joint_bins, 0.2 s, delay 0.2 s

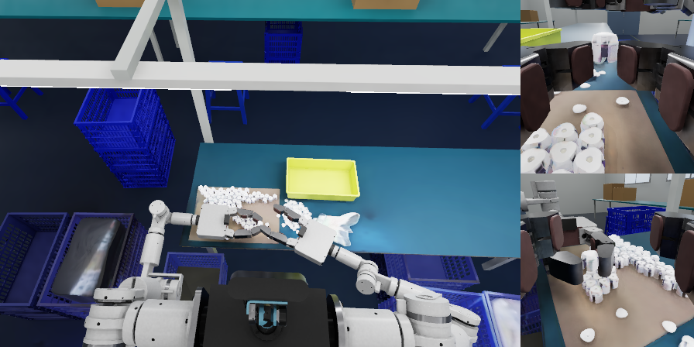R joints 114 -48 19 114 71 8 145, 462 0 147, 47 88 -2, 88 -47 -3, 101. L joints -104 -89 90 -80 -89 92 87, 456 35 83, -2 -100 -4, -100 2 -3, 25. Camera -89 2 1332, 55 3 -83, 4 -100 -1

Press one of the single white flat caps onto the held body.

109 109 147 122 92 112 148 255 125 145 117 135 119 138 131 63
